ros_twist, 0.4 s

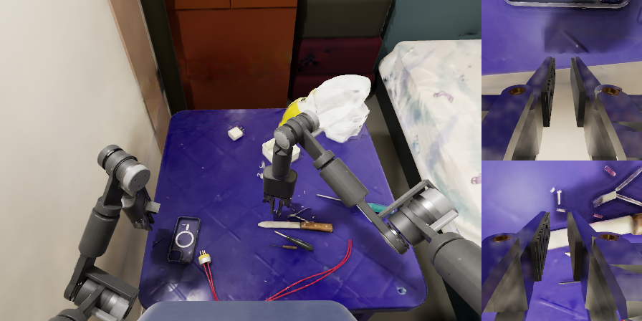R 524 -85 53, 0 0 -100, -24 -97 0, 15. L 459 296 93, 5 2 -100, -99 10 -5, 14. Camera 12 -4 957, 62 3 -79, 0 -100 -3

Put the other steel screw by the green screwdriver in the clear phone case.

right_twist: {linear: {x: 0.000, y: 0.000, z: 0.000}, angular: {x: 0.00, y: 0.00, z: 0.00}}
right_gripper: {position: 0.016}
left_twist: {linear: {x: -0.202, y: 0.196, z: 0.007}, angular: {x: -0.05, y: 0.13, z: 0.37}}
left_gripper: {position: 0.016}
